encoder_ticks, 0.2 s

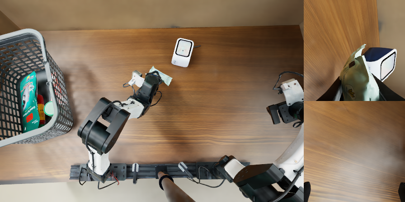R joints -49 76 72 -61 -15 -67, 235 -453 235, 47 -15 -87, 29 -90 31, 103. L joints -32 114 50 33 -14 -93, 440 16 74, 83 -24 -50, 45 -23 86, 27. Camera 37 37 912, 31 0 -95, -1 -100 0
1489,2910,2869,1354,1874,1284,103,1678,3349,2621,2418,1885,985,27

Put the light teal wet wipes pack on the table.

1489,2910,2869,1354,1874,1284,103,1665,3407,2632,2450,1864,973,22
